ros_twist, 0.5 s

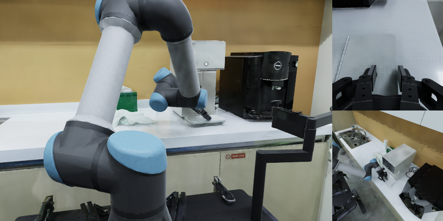R 573 -385 49, 3 -74 -67, -100 0 -4, 31. Camera -484 56 326, 95 -23 -22, -23 -97 0

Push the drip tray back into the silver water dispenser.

twist: {linear: {x: 0.054, y: 0.000, z: -0.011}, angular: {x: 0.00, y: 0.00, z: 0.00}}
gripper: {position: 0.000}
